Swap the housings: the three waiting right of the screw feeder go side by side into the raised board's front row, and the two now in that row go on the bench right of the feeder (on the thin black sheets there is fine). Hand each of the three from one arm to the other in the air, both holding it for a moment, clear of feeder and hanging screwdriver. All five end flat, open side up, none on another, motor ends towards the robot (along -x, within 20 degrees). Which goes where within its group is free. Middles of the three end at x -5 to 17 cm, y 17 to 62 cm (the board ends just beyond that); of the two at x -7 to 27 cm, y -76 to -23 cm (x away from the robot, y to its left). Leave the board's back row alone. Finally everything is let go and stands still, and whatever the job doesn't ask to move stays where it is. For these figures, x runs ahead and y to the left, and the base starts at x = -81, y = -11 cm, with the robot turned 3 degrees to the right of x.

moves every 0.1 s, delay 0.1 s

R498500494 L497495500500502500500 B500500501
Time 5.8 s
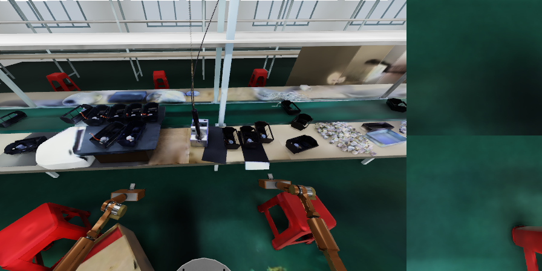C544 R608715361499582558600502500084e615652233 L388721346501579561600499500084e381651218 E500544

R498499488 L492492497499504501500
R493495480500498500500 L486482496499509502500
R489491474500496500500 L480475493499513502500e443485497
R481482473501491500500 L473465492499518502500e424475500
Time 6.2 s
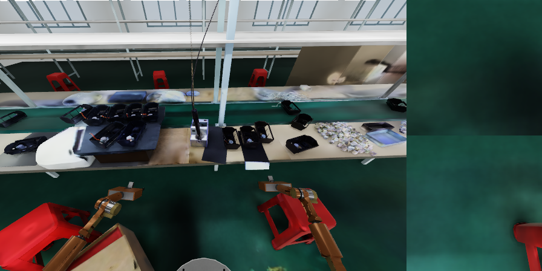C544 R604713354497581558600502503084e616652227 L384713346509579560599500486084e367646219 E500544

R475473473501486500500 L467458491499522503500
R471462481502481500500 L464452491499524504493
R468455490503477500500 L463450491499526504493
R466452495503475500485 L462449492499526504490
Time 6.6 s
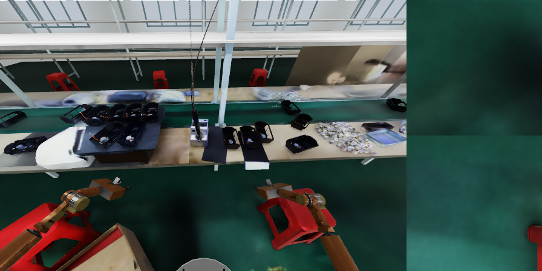C544 R590698344480580557595502531084e624650223 L371693342527581552586504450078e333628223 E500544

R465451497503473501485 L462449493498525505491
R465452501503471501482 L463448494498525505489
R465454504503470500485 L463447495499525504491
R464454506504468500482 L464447495499525504489
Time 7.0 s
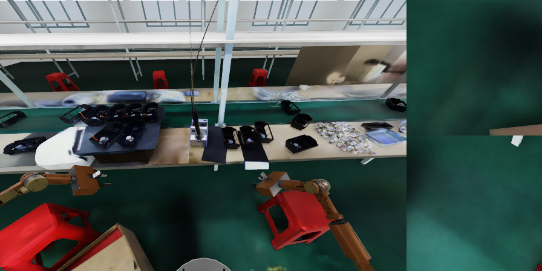C544 R573678344456577545572502569057e636647238 L357671340540583538559508419062e307599232 E500544

R463454508504467501485 L464448495498525504490
R463455508503468501487 L464448496498525503488
R464455508504468501490 L466447497499525503491
R469461508504473501500 L466447497499526504489
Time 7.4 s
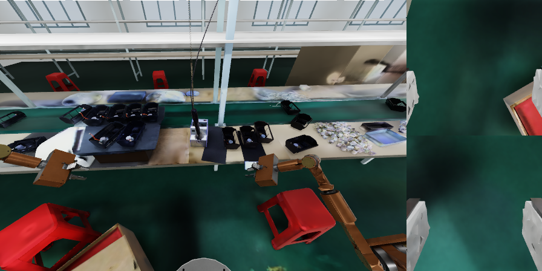C544 R556659346437575521529498596035e639643263 L342649337546587518522508403045e299581241 E500544

R475468507503478501500 L466447498499526504491
R483477505502484501500 L468448499499524503495
R489485504501491500500 L469451498499522503500
R496493502501496500500 L475459499500518503500
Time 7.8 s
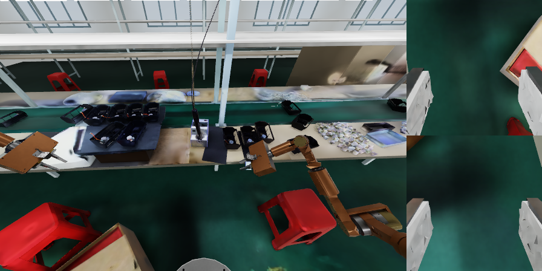C544 R549649348433574508506495600034e635639280 L329630335545589500487507401034e297572251 E500544

R500497501 L481467500500515502500
L487478500500510501500
L492486501500505501500
L496493500
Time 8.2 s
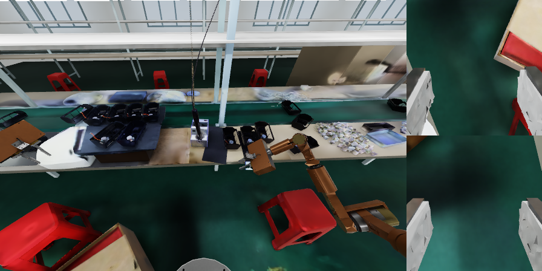C544 R548648348433574507504495600034e635638282 L322617335542590490466506406034e298568259 E500543

L499498501
hold
hold
hold
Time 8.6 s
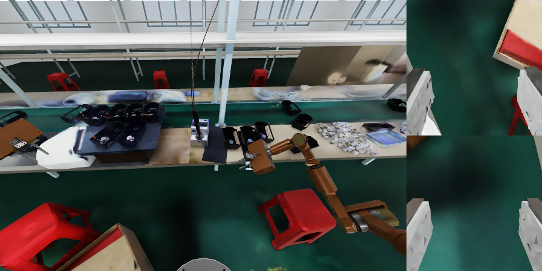C544 R548648348433574507504495600034e635638282 L321617335542590490466506406034e299568261 E500543

B504498500
B509496501
B513494502
B517493502
B518493501
B518493501
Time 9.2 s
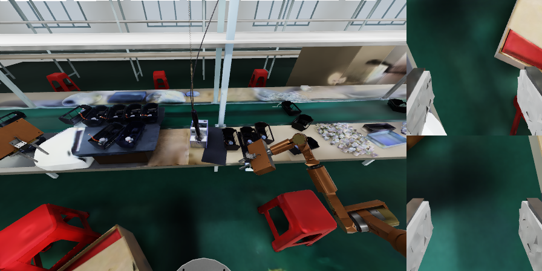C543 R548648350433574507505495600034e634638283 L321616339542590490465506407034e298568265 E500543

B518493501
B517492502
B517492502
B517492502
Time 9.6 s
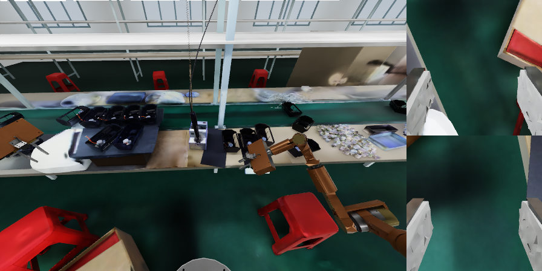C543 R551649350433574507504495600034e637639284 L324617339542590490465506407034e301569265 E500543

B518492502
B518493502
B518493502
B518493502
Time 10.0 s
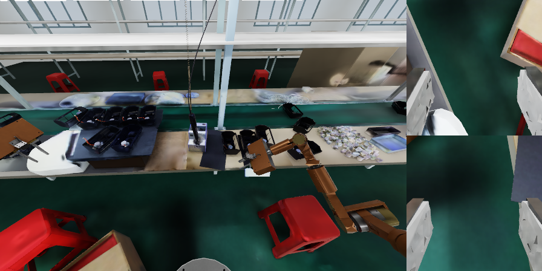C543 R549649351433574507504495600034e636639285 L322618338542590490465506406034e300569264 E500543

B517492501
B517492501
B517492502
B518493502
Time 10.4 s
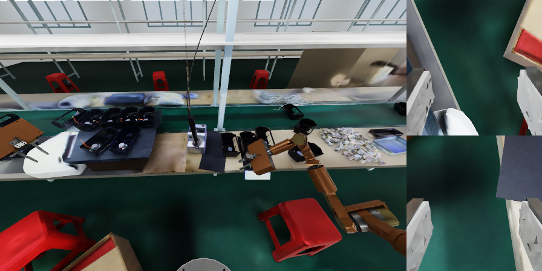C543 R549646349433574507504495600034e635636282 L323615338542590490465506407034e299566263 E500543

B518493502
B518493502
B518492502
B517492502
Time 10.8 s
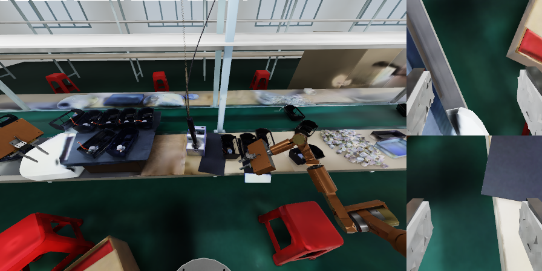C542 R548647349433574507505495600034e634636282 L322615338542590490465506407034e298566263 E500543

B517492501
B517493501
B518493502
B518493502
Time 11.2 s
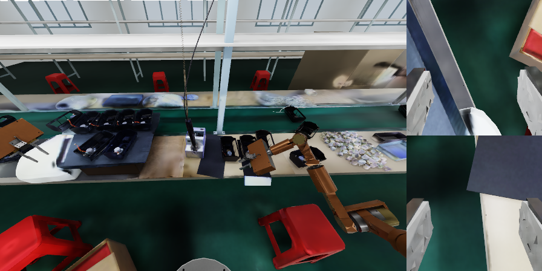C543 R549648350433574507505495600034e635638283 L322617339542590490465506407034e299568265 E500543

B518492502
B518492502
B517492502
B517493502
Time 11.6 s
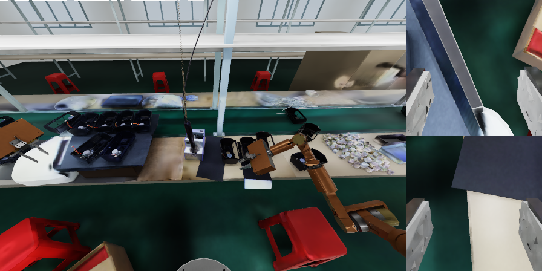C543 R551646345433574507505495600034e636636277 L324614335542590490464506407034e300565261 E500543

B517493501
B517493501
B518492502
B518492502
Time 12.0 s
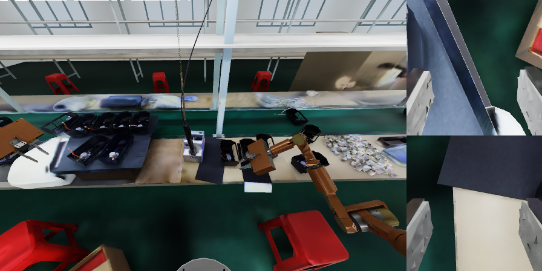C543 R550648350433574507505495600034e636637283 L323616339542590490465506407034e300567264 E500543

B518492502
B518493502
B518493502
B517493501
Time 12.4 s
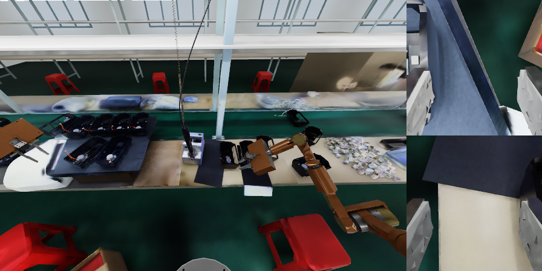C544 R549647351433574507504495600034e636637284 L323616338542590490466506406034e300567263 E500543

B517492501
B517492502
B517492502
B518493502
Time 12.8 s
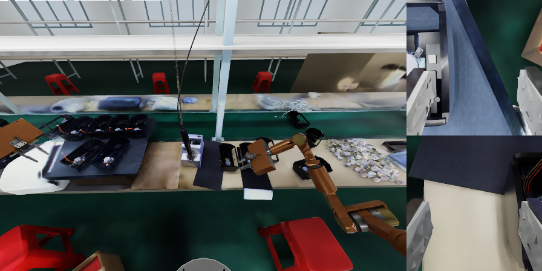C543 R545649354433574507504495600034e631639287 L318618342542590490465506407034e295569268 E500543

B518493502
B518493502
B518492502
B517492502
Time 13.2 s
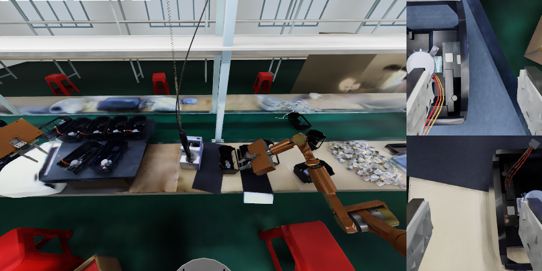C543 R550646351433574507504495600034e636636284 L323615339542590490465506406034e300566264 E500543

B517492501
B513494501
B508496501
hold
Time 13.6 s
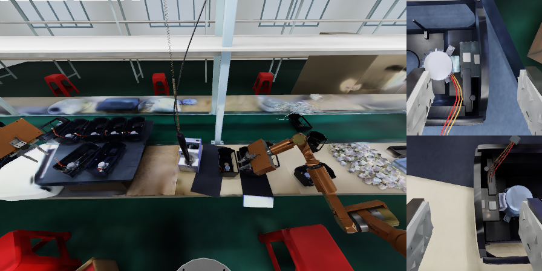C543 R548643346433574507504495600034e635633279 L322612334542590490465506406034e299563259 E500543

hold
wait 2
R498504500 L501504499
R496508500 L501508499
R492517501499499501500 L502516497
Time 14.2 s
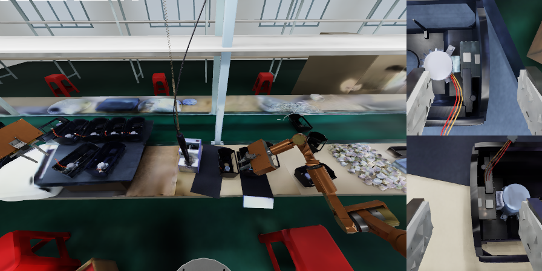C543 R548645346433574507504494600034e634633278 L321613333542590490466505406034e298564258 E500543

R489525501499498501500 L504523496500499499500
R486530501500498501500 L504529495500498499500
R484532502500498501500 L505534495
R485529501 L505532494500499499500
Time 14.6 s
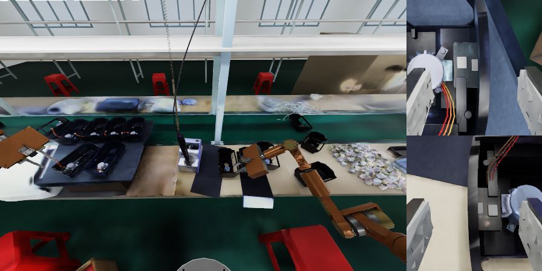C543 R542657347432573504501495600034e631636276 L323625331543590491467506406034e298567255 E500543

R487525500 L506528495
R490518500500499501500 L504520496
R492513500 L504514498
R495508500 L502509499
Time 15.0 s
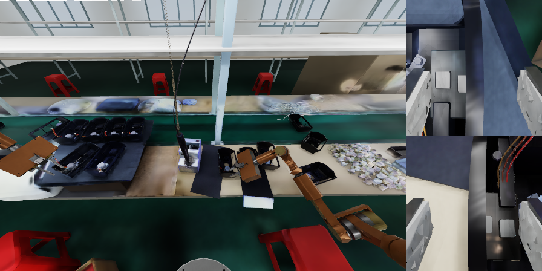C543 R538665347431573504500495600034e627638274 L325633330544590492468507405034e299572253 E500543

R497504500 L501505499
R498502500500500500466 L501502499500499500466
R499501500499500500466 L501501500500499500466
R500501500500500500486 L500500500500500500487
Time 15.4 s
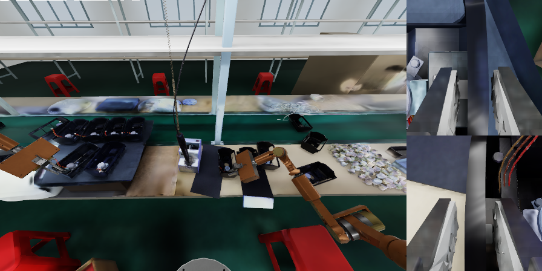C543 R537666347431572504500495600009e626638274 L326635330544590492469507405009e299573252 E500543

R500500500500500500491 L500500500500500500491
R500500499500500500491 L500501499500500500491
R500500500500500500491 L500500500500500500491
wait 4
R500495500 L500495499
R500489500 L500489499
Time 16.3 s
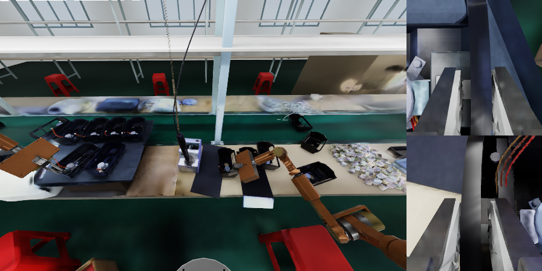C543 R537666347431572503500495600009e626638274 L326635330543590492469507405009e299572252 E500543

R500478500 L500477500
R500468500 L500467501
R501460499 L502460501
R503456498 L505455500
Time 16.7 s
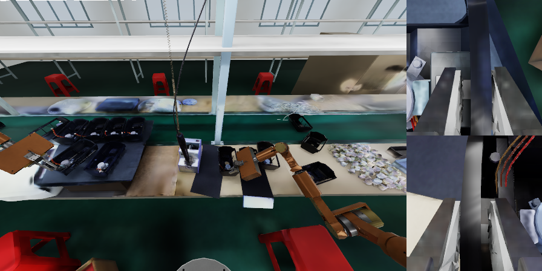C543 R537655345431573502500497600009e627636277 L326623329543590492470506405009e298568252 E500543

R510463492 L517463497501502500491
R517472485 L528473495501503500491
R526484477501500499491 L541485492500504500491
R532493471 L552494491500505500491
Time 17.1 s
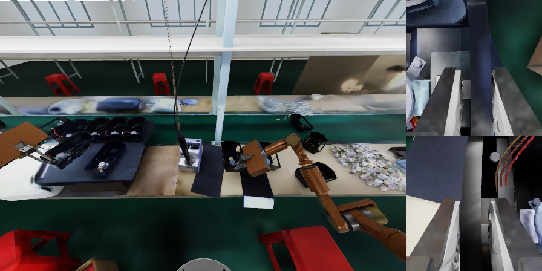C543 R543641340431572503500495600009e632634277 L337610327542590490466506406009e298565254 E500543

R536499468501499498491 L558499490501506500491
R538501467 L560501489501506500491
R533501471 L560502489500505500491
R528501475 L561501490501505500491
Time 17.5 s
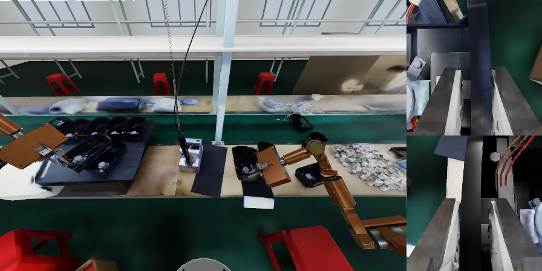C543 R557641327433574503499495600009e643635267 L360610323541590487460505409009e300569258 E500544

R519501482 L561501490501506500491
R512501489501499499491 L561501490501506500491e522527535
R505500496 L561501490501506500491e526528538
L562501489501506499491
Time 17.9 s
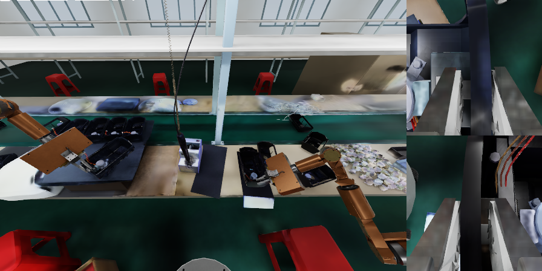C543 R565642321433574503498494600009e650634259 L390611317540590484452505412009e309580273 E500544

L560506488501505499491
L557511487501504500491
L555519485
L553525484e537533522
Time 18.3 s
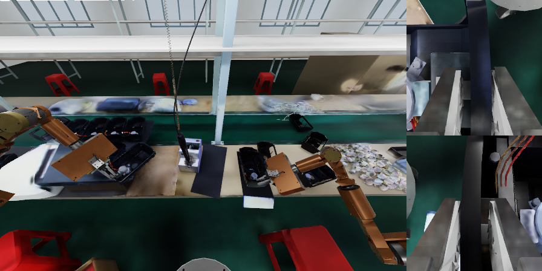C543 R565641321433574503498494600009e650634259 L415617311539591483448506415009e323591287 E500544

L551528483e539536517
L552530482
L551531482
L551531482
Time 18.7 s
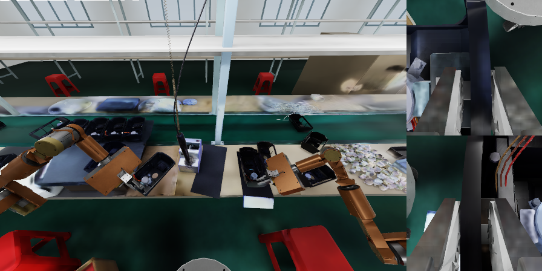C543 R565641321433574503498494600009e650634259 L437630305539591483448507415009e339604294 E500543

L553529486
L554526489e553532505
L556522494500499500491e557530504
L560519498499498499491
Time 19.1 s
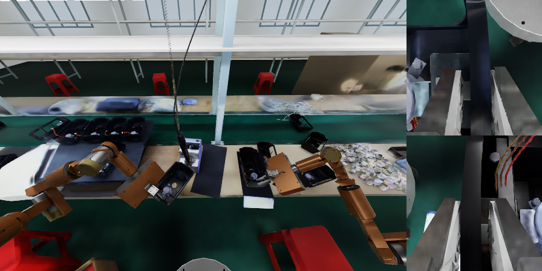C543 R565641321433574503498494600009e650634259 L457640300538591483448506415009e357614297 E500543

L560518502500497499491
L559517504500496500491
L559515508500494500491
L559514512500491500491e554510498
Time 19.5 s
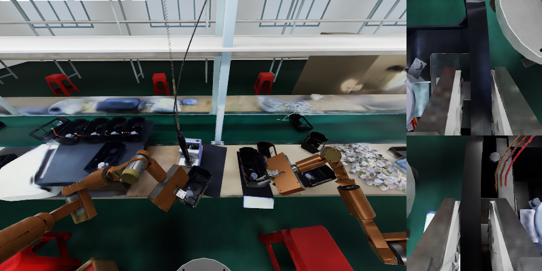C543 R565641321433574503498494600009e650634259 L482649302539591485454506411009e380621299 E500543

L557512518500487499491e551509495
L555511523500483499491
L547510530500481500491
L540510536500481500491
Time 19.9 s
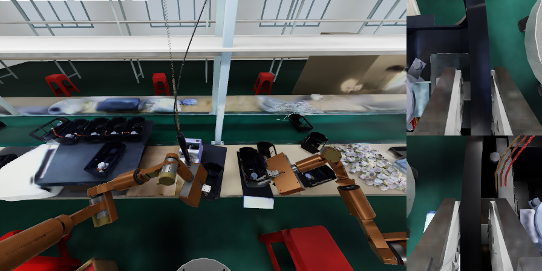C543 R565641321433574503498494600009e650634259 L506655311542591495475506403009e400624298 E500543

L528513534500484499491
L518516530499486499491
L510518519499491499491
L504519510500496500491
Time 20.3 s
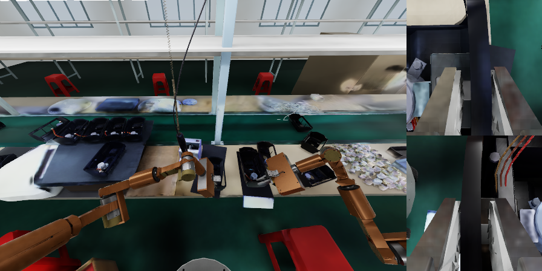C543 R565641321433574503498494600009e650634259 L517662326543590505500505400009e410623297 E500543

L502515504
L500512500
L500507500e495498503
L500505500e495497505
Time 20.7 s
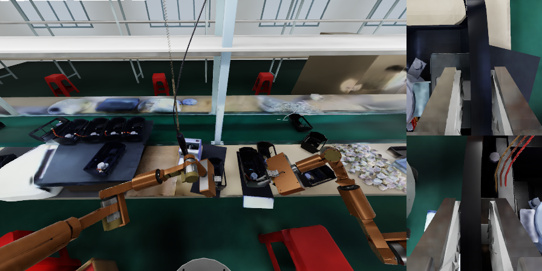C543 R565641321433574503498494600009e650634259 L518667327543590506502505400009e410624296 E500543

L499502501
hold
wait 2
L500501500500500500525
L500500500500500500525
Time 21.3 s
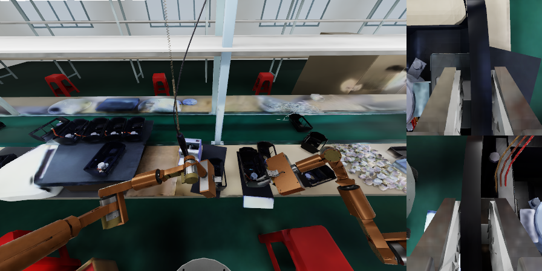C543 R565641321433574503498494600009e650634259 L518667327543590506502505400022e409624297 E500543

L499500500500500500511
hold
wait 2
R495499497 L499495501
R489498495 L497490501
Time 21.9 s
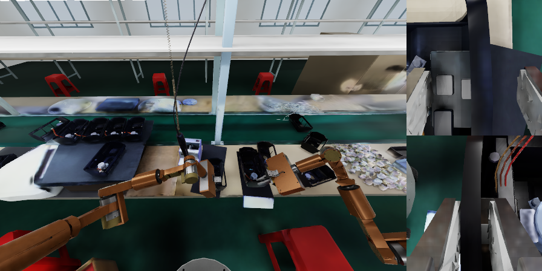C543 R565641321433575503498494600009e649634259 L518667327543590505501505400033e409623298 E500543

R477497490 L493480500
R467495486 L489471501
R455493481 L480462499499500502500
R447492477 L474456496498500504500
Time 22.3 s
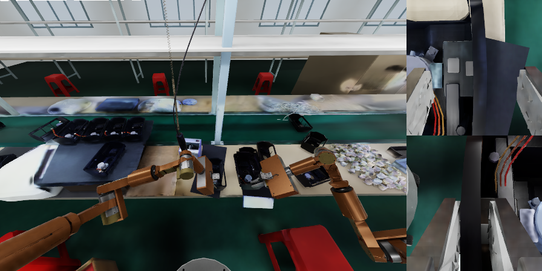C543 R551639315434575504499494600009e641637262 L512655326542591504501504400033e407620302 E500543

R444491475 L469454495497500505500
R443491476 L464454492496500506500
R443491476 L460455492497500506500
R443491476 L457457493497500506500
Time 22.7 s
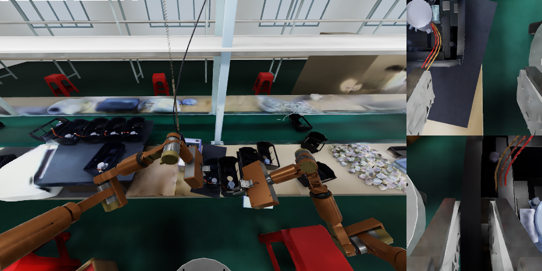C543 R527636304434575503499494600009e622641266 L497636323534594499501499400033e403614309 E500543

R442491480 L453462494497500505500
R441491483 L451465496497500504500
R440492488 L448470498498500505500
R439492492 L446472499498501504500
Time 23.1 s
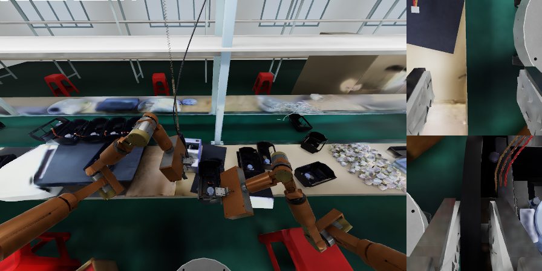C543 R501633297434575504498494600009e599642270 L475620321526596495502494400033e395608314 E500543

R438492494 L447476505498500503500e475493505
R437493496 L449480512499500503500e475493503
R437493497 L454486521499500502500
R438492497 L457490530499499502500
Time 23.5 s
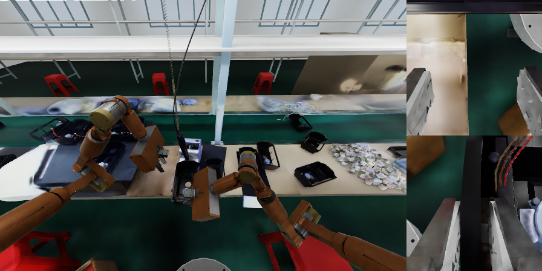C543 R478631295434575504498494600009e580638272 L456612324522597492501492400033e386604316 E500543

R439493497 L466495532
R440493497 L474498532
R449494497e467480509 L483499523
R458495498e474482509 L489499514
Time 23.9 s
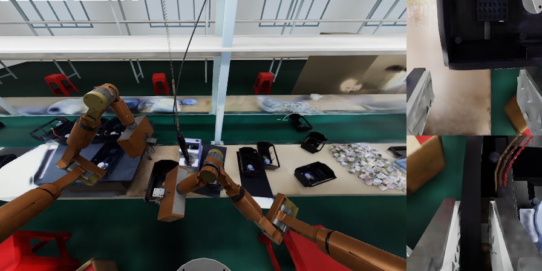C543 R452628294434575504498494600009e561631274 L442610337520598492502491400033e375600317 E500543

R472496499 L495500507
R483497499 L499501502
R492499499 L500500500
R498500499
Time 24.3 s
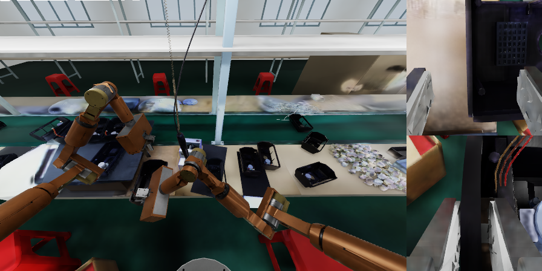C543 R441627294433575504498493600009e554626276 L440610339520598492502491400033e373599318 E500543

hold
hold
L500504500
L501509500
L502517500502500499500
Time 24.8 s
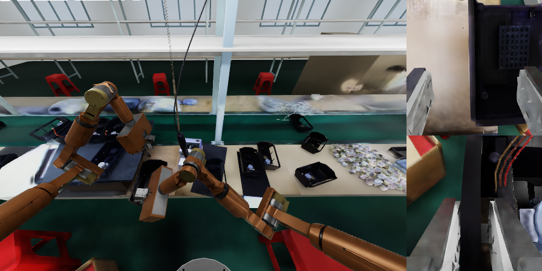C543 R441627294433575504498493600009e554625276 L440611340521597492502492400033e373600316 E500543

L502524499
L502528499501499500500
L503529500502499500500
L502523499
